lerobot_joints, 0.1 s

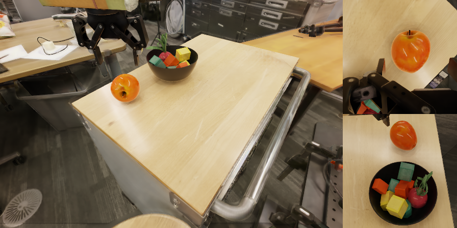R joints 8 34 8 -78 -5 113 71, 699 182 117, 1 1 -100, 81 58 1, 88. Camera 359 392 313, 46 -54 -70, -78 -63 -2
{"j1.pos": 8.3, "j2.pos": 34.4, "j3.pos": 8.0, "j4.pos": -78.2, "j5.pos": -4.6, "j6.pos": 113.2, "j7.pos": 71.4, "grip.pos": 100}

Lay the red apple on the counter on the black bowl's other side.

{"j1.pos": 9.1, "j2.pos": 35.7, "j3.pos": 7.4, "j4.pos": -76.6, "j5.pos": -5.3, "j6.pos": 112.4, "j7.pos": 73.0, "grip.pos": 100}
